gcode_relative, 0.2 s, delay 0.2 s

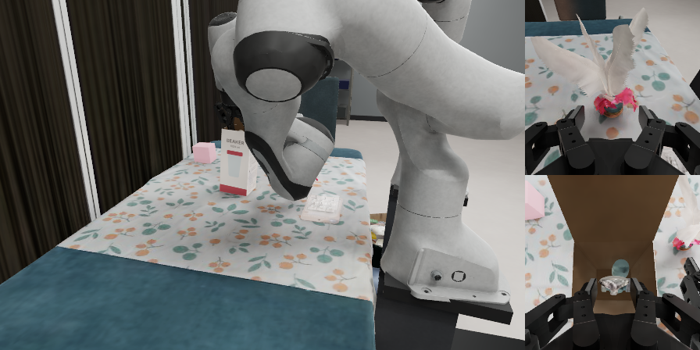R 512 -35 195, 7 -40 -91, -100 0 -7, 40. L 338 -79 98, 1 -82 -57, -100 -2 1, 65. Camera 70 931 437, 33 -88 -34, -93 -36 0

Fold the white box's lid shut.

T1 G91 G1 X0.0 Y0.0 Z0.0 A-0.2 B0.0 C0.1 S49.9
T2 G91 G1 X0.0 Y0.0 Z0.0 A0.0 B0.0 C0.0 S65.4
